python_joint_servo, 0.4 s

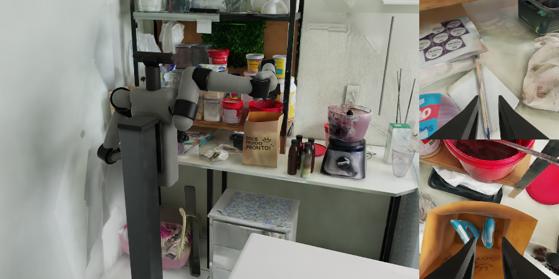R joints -57 70 -33 -99 75 61 -8, 576 -337 345, 57 16 -81, 31 -95 3, 26. L joints 21 26 -11 -139 10 43 -2, 516 99 104, 84 -32 -44, -36 -93 -1, 19. Torso joints 699. Base. Camera -1313 -804 838, 87 36 -34, 39 -92 0
right.servo_j([-0.989, 1.223, -0.570, -1.726, 1.307, 1.070, -0.143])
right.gripper.move(0.026)
left.servo_j([0.375, 0.453, -0.200, -2.419, 0.179, 0.744, -0.032])
left.gripper.move(0.019)
torso.move(0.699)
base.move(0.000, 0.000, 0.000)

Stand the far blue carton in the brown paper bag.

finish()
